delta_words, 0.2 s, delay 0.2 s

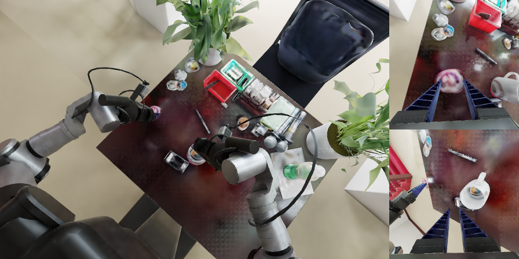R 2 760 98, -45 83 32, 65 55 -52, 24. L -179 831 272, 42 85 31, 84 -24 -49, 54. Camera 932, 0 97 22, 100 0 0

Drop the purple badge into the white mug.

R left 6 up 21 away 6 tipaway 2 ccw 2 tipleft 6 open 1 L right 23 up 24 near 28 cw 11 tipright 5 close 13
